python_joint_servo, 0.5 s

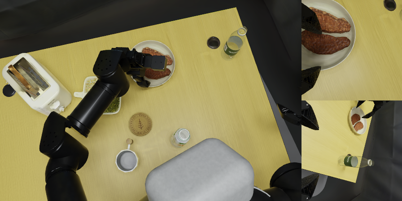R joints 32 -9 -60 -140 -1 44 79, 268 -441 236, 74 32 -60, 40 -92 0, 92. L joints -57 16 -69 -68 -14 19 -67, 510 -29 65, -1 -37 -93, -91 38 -14, 71. Camera 158 59 1127, 22 -6 -97, -25 -97 0
right.servo_j([0.558, -0.152, -1.041, -2.439, -0.021, 0.766, 1.376])
right.gripper.move(0.092)
left.servo_j([-0.992, 0.280, -1.212, -1.180, -0.237, 0.338, -1.175])
left.gripper.move(0.071)

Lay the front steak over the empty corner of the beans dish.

left.servo_j([-1.031, 0.253, -1.260, -1.149, -0.195, 0.362, -1.154])
